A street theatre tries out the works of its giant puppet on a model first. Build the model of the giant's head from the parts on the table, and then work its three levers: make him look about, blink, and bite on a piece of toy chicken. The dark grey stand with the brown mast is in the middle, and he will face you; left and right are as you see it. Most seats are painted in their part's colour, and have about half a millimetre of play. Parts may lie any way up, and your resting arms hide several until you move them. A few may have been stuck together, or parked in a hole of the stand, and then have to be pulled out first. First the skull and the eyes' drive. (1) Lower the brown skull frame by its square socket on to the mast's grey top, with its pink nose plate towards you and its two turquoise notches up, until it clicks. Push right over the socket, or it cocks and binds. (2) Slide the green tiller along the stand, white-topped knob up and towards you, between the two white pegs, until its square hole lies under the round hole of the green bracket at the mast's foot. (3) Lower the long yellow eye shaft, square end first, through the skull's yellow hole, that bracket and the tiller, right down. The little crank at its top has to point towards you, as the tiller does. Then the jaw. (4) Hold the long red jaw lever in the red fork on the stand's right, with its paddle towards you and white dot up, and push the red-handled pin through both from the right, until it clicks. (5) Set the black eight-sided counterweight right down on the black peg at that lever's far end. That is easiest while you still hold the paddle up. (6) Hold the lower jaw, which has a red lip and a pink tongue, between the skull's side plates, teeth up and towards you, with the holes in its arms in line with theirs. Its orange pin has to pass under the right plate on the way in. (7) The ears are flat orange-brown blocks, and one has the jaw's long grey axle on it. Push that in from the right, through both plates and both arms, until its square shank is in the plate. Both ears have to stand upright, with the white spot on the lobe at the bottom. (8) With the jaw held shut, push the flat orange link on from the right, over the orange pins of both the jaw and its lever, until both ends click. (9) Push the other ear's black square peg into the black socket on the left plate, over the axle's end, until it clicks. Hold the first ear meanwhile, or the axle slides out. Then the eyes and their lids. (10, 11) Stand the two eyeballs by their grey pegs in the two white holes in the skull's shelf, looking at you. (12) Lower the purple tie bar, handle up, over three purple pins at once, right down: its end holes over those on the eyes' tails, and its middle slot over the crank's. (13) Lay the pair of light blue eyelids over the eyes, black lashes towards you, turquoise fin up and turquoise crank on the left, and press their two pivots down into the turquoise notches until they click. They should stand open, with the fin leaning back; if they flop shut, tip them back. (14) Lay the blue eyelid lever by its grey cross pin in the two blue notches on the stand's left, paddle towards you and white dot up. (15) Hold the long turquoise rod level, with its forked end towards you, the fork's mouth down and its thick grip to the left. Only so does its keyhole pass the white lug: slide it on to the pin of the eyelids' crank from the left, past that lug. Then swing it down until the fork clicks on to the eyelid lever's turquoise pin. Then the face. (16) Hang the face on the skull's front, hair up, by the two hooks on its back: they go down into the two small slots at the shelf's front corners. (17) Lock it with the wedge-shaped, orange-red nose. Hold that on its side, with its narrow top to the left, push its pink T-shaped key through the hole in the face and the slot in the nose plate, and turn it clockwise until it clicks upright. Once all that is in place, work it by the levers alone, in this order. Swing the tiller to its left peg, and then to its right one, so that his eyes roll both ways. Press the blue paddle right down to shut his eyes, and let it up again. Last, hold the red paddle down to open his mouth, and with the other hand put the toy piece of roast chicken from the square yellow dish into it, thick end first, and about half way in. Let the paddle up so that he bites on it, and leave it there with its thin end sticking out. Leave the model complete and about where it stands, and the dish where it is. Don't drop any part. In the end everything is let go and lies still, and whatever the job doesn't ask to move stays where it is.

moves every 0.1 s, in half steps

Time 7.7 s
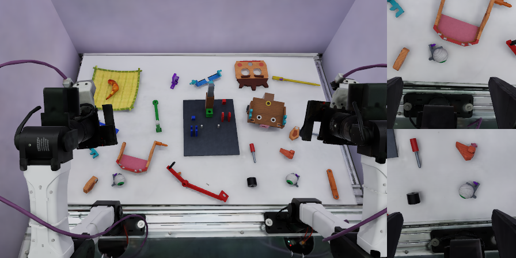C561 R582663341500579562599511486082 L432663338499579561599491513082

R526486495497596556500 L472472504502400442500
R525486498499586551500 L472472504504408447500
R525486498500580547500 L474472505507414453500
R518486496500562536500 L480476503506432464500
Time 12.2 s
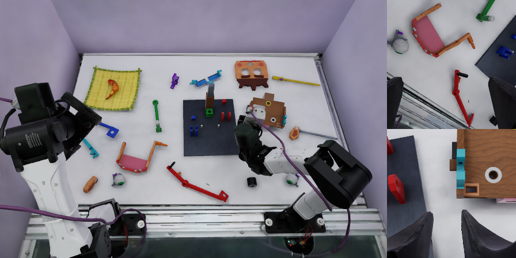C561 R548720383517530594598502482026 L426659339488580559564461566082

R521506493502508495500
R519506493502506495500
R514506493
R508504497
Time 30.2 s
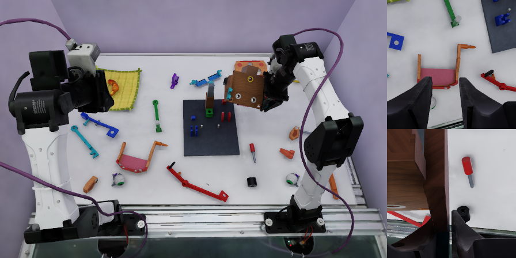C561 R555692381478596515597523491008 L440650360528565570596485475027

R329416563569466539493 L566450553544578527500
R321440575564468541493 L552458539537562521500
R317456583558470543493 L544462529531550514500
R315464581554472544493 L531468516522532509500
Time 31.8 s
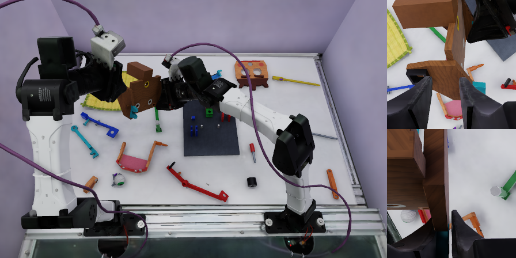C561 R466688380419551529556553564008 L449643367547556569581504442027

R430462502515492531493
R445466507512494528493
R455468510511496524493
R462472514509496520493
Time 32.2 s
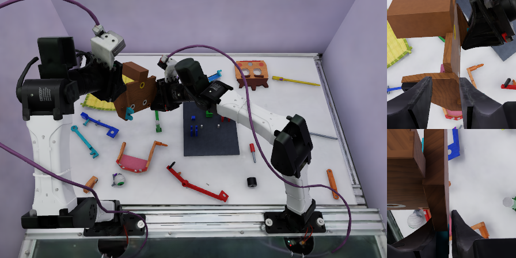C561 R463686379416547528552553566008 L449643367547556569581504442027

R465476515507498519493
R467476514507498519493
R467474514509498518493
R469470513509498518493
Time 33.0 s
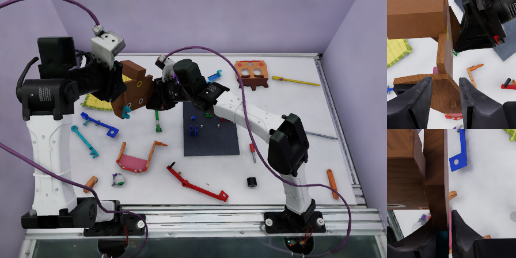C561 R459686380413541528548556568008 L449643367547556569581504442027

R496478506506500506493
R499486504
R501488502
R503492501
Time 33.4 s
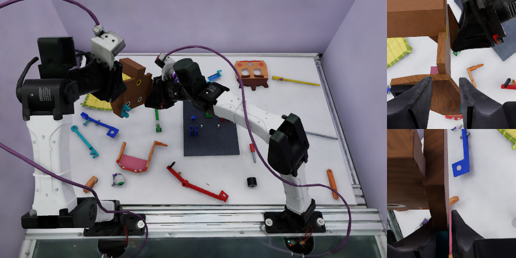C561 R458685380412539528547556569008 L449643367547556569581504442027

R503494501
R503494501
R503494501
R503496501
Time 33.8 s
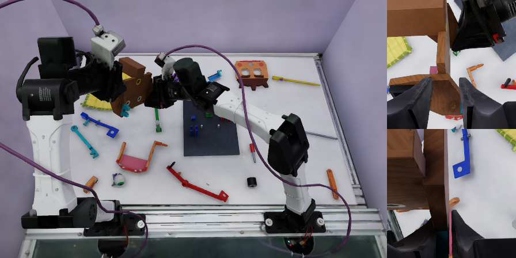C561 R458684381412538529546556569008 L449643367547556569581504442027

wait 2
R504502499
R504502499
R504502499
R504502499
R504502499 L502502506
R504502499 L502502512499498498500
R504502499 L504504516
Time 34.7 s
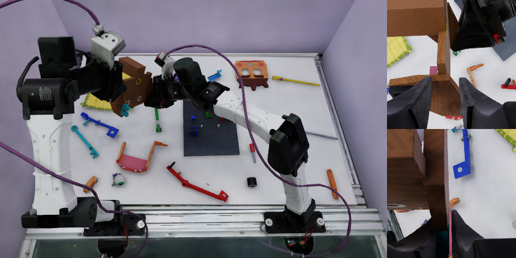C561 R458684381412538529546556569008 L449644368547556568581503442027

L506504517
L506502517501496497500
L508504516
L508506516499496496500
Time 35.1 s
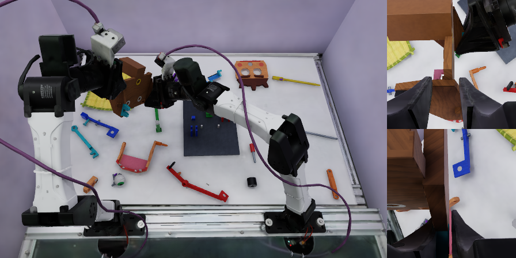C561 R458684380412538528547556569008 L449643370545555570582504443027

L511510517
L511514517
L513516519
L514516516
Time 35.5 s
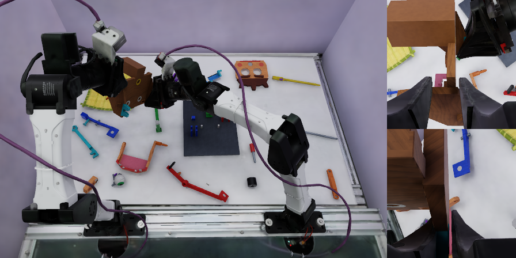C561 R458684380412538528547556569008 L449644371545555570583503444027

L516518515
L515522518
L515524518
L515526518
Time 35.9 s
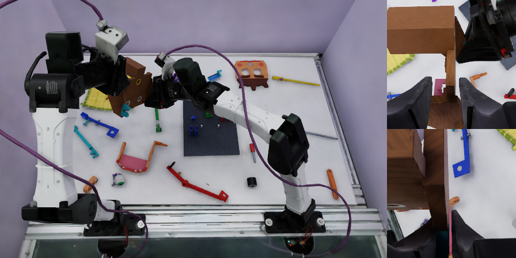C561 R458684380412538528547556569008 L450644373545555570583503444027

L516526515
L516524515
L514522514
L514520514
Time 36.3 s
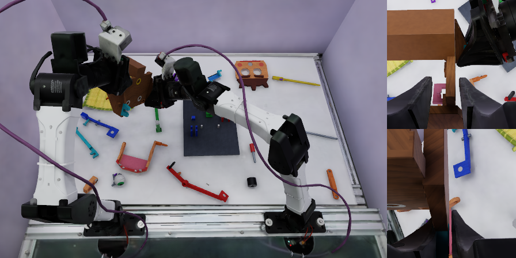C561 R458683380412538529546556569008 L452646375545555570583503444027

R500504500 L514524514
R500506500 L512520510
R500504500 L512518509
R500504500 L508516506
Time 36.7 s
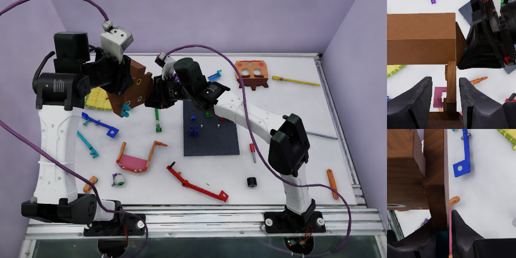C561 R458684380412538528547556569008 L452647376545555570583503444027

L508516506
L510516503
L510516503
L507514502
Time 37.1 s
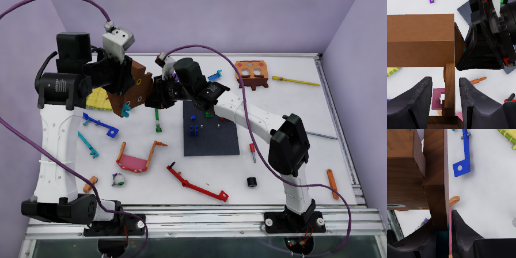C561 R458684380412538528547556569008 L453649376546556569583502444027

L505506502
L501502502
hold
hold
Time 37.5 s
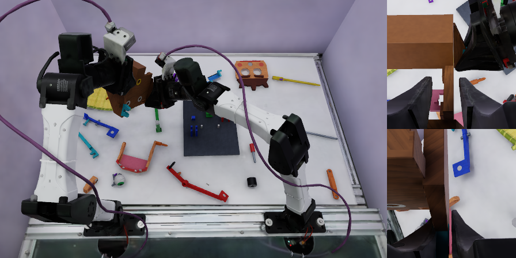C561 R458684380412538529547556569008 L453649376546556569583502444027

hold
L499500498498500501473
L499500498498500501473
L499500498500500500483
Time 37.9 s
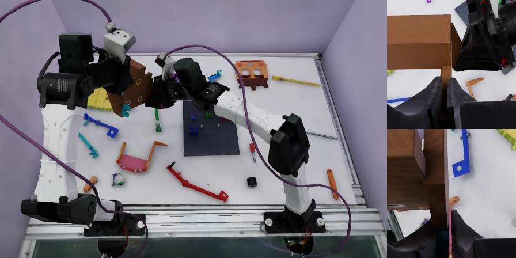C561 R458684380412538529547556569008 L454649376546556569583501444008

L498498501500500500493
L497498499500500500493
L497500499500500500493
L498500501
L498500501
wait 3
R500500500500500500514
R500500500500500500512
R500500500500500500510
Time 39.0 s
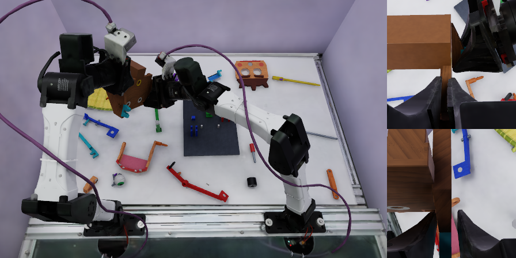C561 R458683380412537529546555569019 L454650376546557568583500444008

R500506500 L502494499
R500512500 L502488499
R500514500 L502488499
R500514500 L502488499
R500514500 L502488499
R500514500 L502488499
R500514500 L502488499
R500512500 L502490499
R500512500 L502490499
R500512500 L502490499
R500512500 L502490499
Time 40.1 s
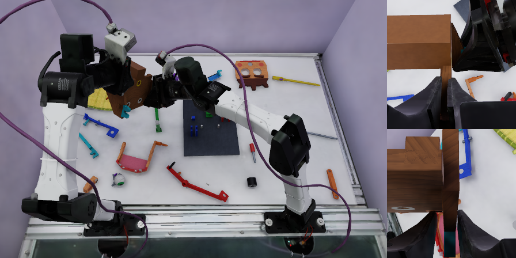C561 R458682380412537529546555569019 L454650376546557568583500444008

R500512500 L502492499
R498510501 L501494502
R498510501 L501496504
R499508503 L501498504
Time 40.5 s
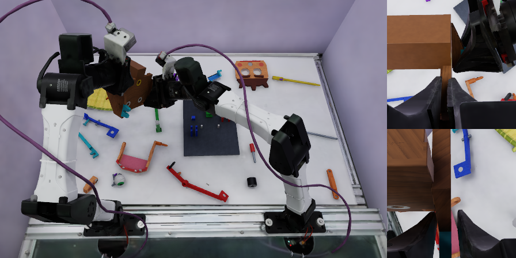C561 R458682380412538529546555569019 L454649376546556568583500444008

R499506503
R499506503
R498504501
hold
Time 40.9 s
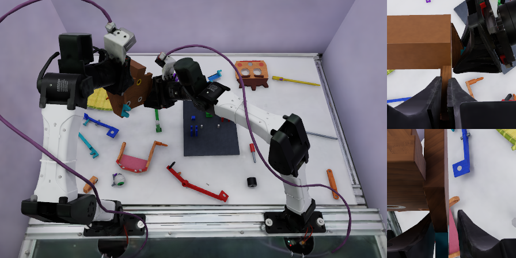C561 R458684380412538529547556569019 L454649376547556569583501443008

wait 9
R509494497
R519492493
R530488489
R536484483
R542474481
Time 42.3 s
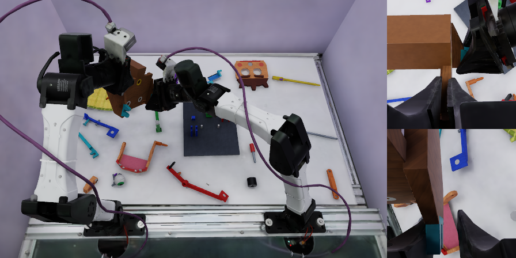C561 R460686379413541528548556568019 L454649376547556569583501443008

R537460485
R536458487506498504500
R531466487
R533478486
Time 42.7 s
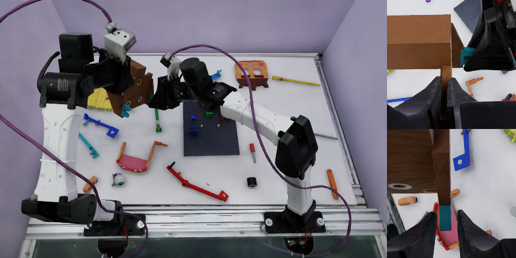C561 R463682378412539528547556569019 L454649376547556568583501443008

R533484486
R535482485
R531480487
R528482488
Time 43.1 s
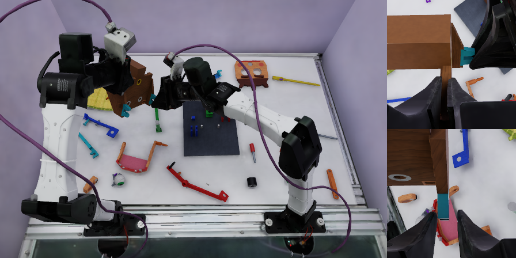C561 R465681378412538528547556569019 L454649376547556569583501443008

R523484487
R519490489
R519492489
R519492489
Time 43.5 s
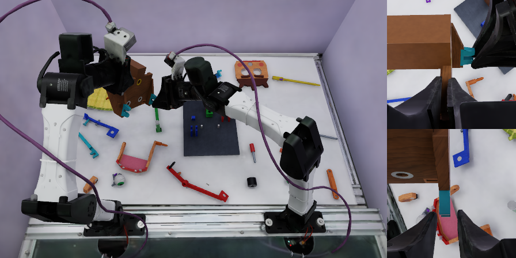C561 R466681377412539528546556569019 L454649376547556569583501443008

R516490490
R511490494
R504494499
R500504500
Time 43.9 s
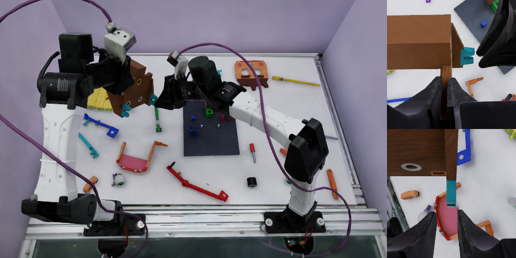C561 R468678376412538528546555570019 L454649376547556569583501443008

R499508503
R499510503
R499510503
R499508503
R498506501
R498506501
R498506501
R498506501
R498506501
R498506501
R498506501
R498506501
R498506501
R498506501
R498506501
R498506501
R520502501480508497540
R541500502461516493540
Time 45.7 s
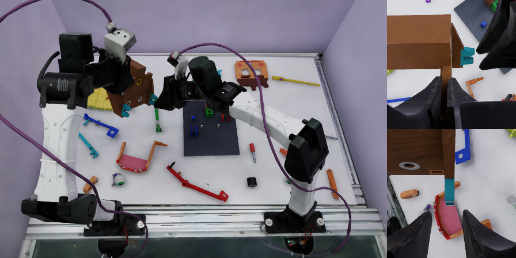C561 R469679376412540528547556568043 L454649376547556569583501443008

R575490526443530495540
R601466551434544500525
R621456569428554507520
R630462572422562509510
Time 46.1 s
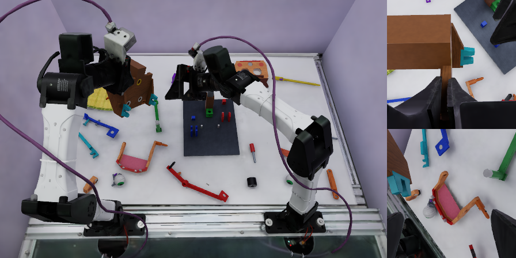C561 R484680386421551533561570537080 L454649376547556569583501443008

R633474563417564513500 L505494502501500496493
R634480554416566515500 L511486507503498490493
R632480548418568519500 L530476525503498471493
R633478546419570523500 L550468546501498455493
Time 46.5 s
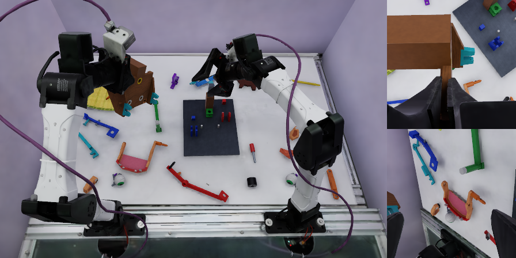C561 R507681398431562538562577487081 L455648377548553569583497444008

R634482543424570525500 L582466575493502432493
R634488543428568526500 L607470596485506416493
R625496534437562525500 L622474603473512406493
R612502528444556522500 L633474599466520400493
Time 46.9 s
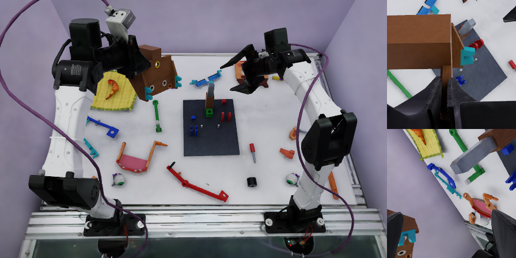C561 R529682407439568541542571444081 L467646391564539566577464447008

R582500515456544520500 L637480580457530398493
R555500506466532517500 L634486567452536401493
R525496498477518513500 L628508550442544410493
R506496494484510510500 L623532535436550417493
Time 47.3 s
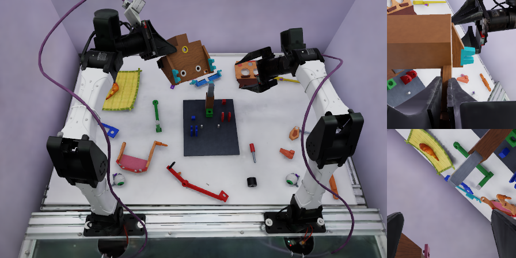C561 R539683409442570541528565429081 L485647405585518549545425451008

R497494492488504508500 L611566520429552432493
R495494493492502507500 L600592507427554443493
R497494492491502505500 L581594490432550459493
R498494494493502505500 L565590479438546469493
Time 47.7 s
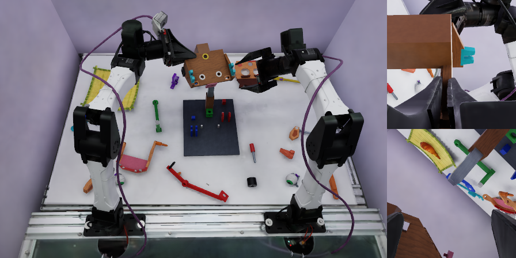C561 R539683409442570540527564428081 L500662410597506524513405472008

R498494494493502505500 L549578470445540477493
R499494498 L539572467452536483493
R500492500 L531566468458528490493
R501490504 L524564472462522495493
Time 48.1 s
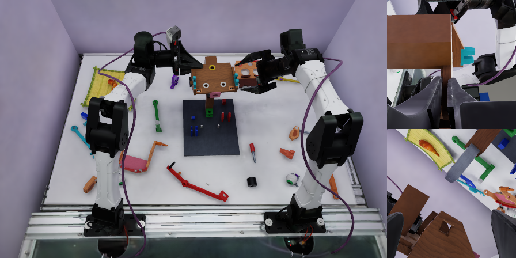C561 R539684408441571538525561425081 L506671407600500507501401488008

R501490504 L518548479470514498493
R499492504 L510534486475508501493
R501496502 L507526489479502501493
L506524492481500500493
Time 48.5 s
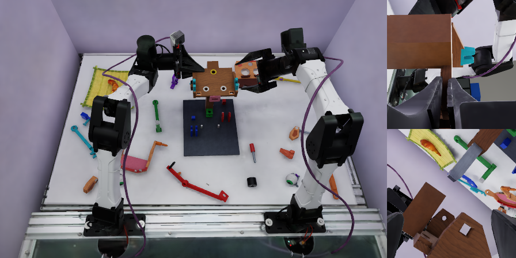C561 R539683408441571538525562425081 L506673406600499502499400492008

L506526494482500502493
L507528495480498503493
L507524495482498502493
L506520498486498503493
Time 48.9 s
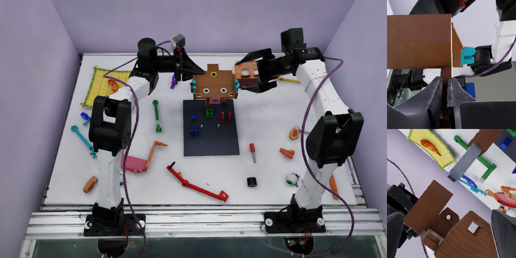C561 R539683408441571538525562425081 L507675405600499501499400497008

L504510501490498501493
hold
L499498504
L499498504
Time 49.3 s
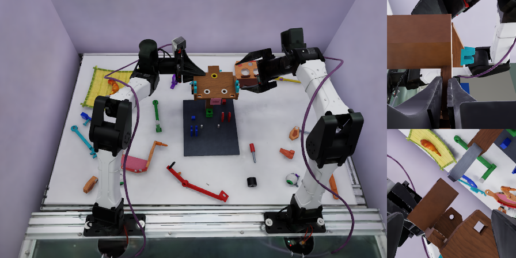C561 R539683408441571539525562425081 L507676404600500502500400501008

L499498503
hold
hold
hold
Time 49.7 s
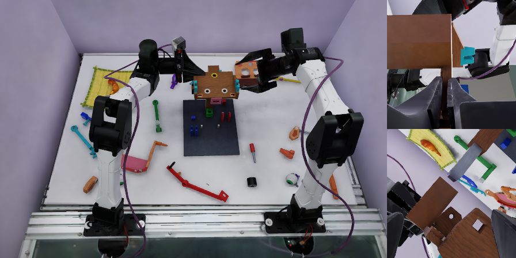C561 R539683408441571539525562425081 L507676405600500502500400501008

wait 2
L496504499
L494508500503502501493
L494508500
L494504500
L496504499
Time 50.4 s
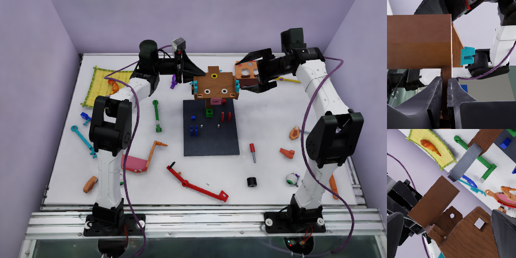C561 R539683408441571539525562425081 L507677405600501503500400502008

L496504499
L496502499
L496502499
L496502499
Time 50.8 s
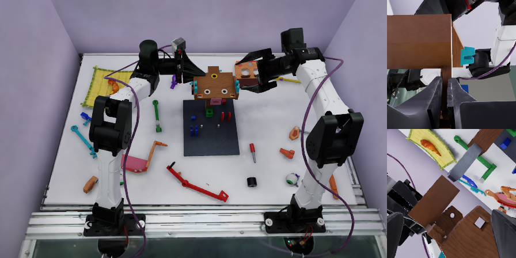C561 R539683408441571539525562425081 L507677405600501503501400501008

hold
hold
hold
hold
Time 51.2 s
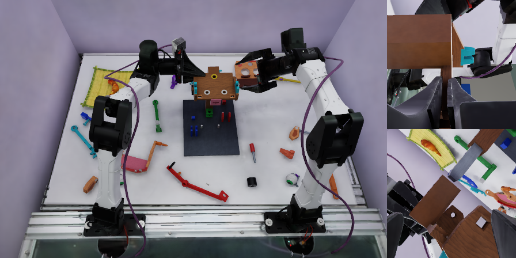C561 R539683408441570539525562425081 L507677404600501502501400500008

hold
hold
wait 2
L499502503
L498506505502498499493
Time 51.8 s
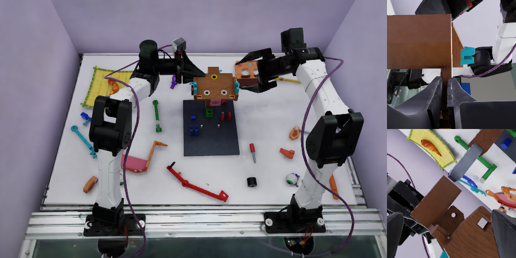C561 R539683408441570539525562426081 L507677404600501501501400500008

L497510503
L497514503
L497516503
L496518501
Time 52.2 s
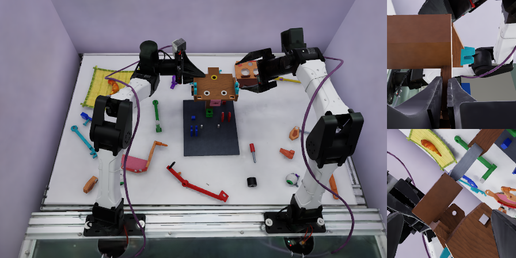C561 R539683408441570539525562426081 L507678405600501501501400501008

L496522501
L496524501
L496528499
L497528499
